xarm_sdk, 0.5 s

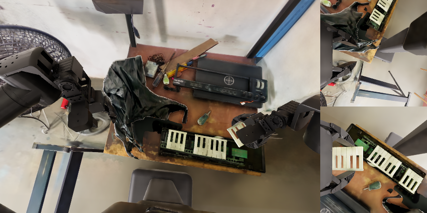R 327 -299 78, -13 8 -99, 85 52 -7, 84. L 307 253 161, -32 -12 -94, -36 93 0, 58. Camera 212 34 717, 31 3 -95, 10 -100 0
right.set_servo_cartesian([326.8, -299.4, 77.8, -175.8, -7.7, 120.9])
right.set_gripper_position(754)
left.set_servo_cartesian([307.3, 253.1, 161.1, 179.8, -19.7, -159.0])
left.set_gripper_position(519)

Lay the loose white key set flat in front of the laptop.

right.set_servo_cartesian([398.9, -258.9, 40.7, -178.6, -0.2, 97.3])
right.set_gripper_position(386)
left.set_servo_cartesian([307.3, 253.2, 161.0, 179.9, -19.7, -159.1])
left.set_gripper_position(520)
